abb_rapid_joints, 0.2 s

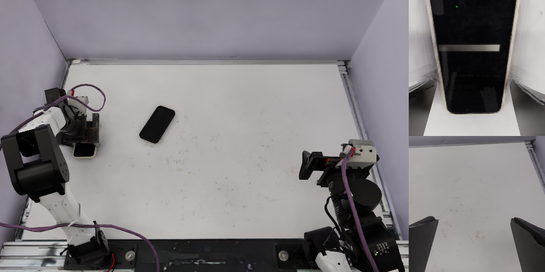R joints 14 14 40 -34 15 6, 194 -295 266, 99 -2 -14, -3 -100 -5, 86. L joints 19 110 72 -33 6 15, 373 423 21, 35 2 -94, 5 -100 0, 86. Camera -153 1 944, 51 0 -86, 0 -100 -1
T_ROB_R: MoveAbsJ [14.3,14.5,39.6,-33.9,15.3,5.8], vmax, fine, tool0;
T_ROB_R: g_MoveTo 86.0;
T_ROB_L: MoveAbsJ [19.0,110.1,72.5,-32.7,5.7,14.5], vmax, fine, tool0;
T_ROB_L: g_MoveTo 86.0;

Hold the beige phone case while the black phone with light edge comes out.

T_ROB_L: MoveAbsJ [18.9,110.4,71.7,-31.1,5.5,14.6], vmax, fine, tool0;
